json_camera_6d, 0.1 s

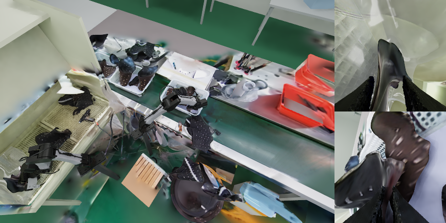R 188 -128 1481, -28 -48 83, 44 70 56, 13. L -1001 487 1108, -80 58 14, -36 -27 -89, 45. Camera 1315, 0 -51 -86
{"right": {"position": [0.188, -0.128, 1.481], "rotation": [0.852, -0.523, -0.020, 0.444, 0.702, 0.557], "gripper": 0.013}, "left": {"position": [-1.001, 0.487, 1.108], "rotation": [0.479, 0.768, -0.426, -0.357, -0.272, -0.893], "gripper": 0.045}}

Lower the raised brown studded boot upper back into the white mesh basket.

{"right": {"position": [0.188, -0.124, 1.483], "rotation": [0.850, -0.527, -0.020, 0.451, 0.706, 0.547], "gripper": 0.000}, "left": {"position": [-0.989, 0.492, 1.122], "rotation": [0.479, 0.754, -0.449, -0.409, -0.261, -0.875], "gripper": 0.046}}
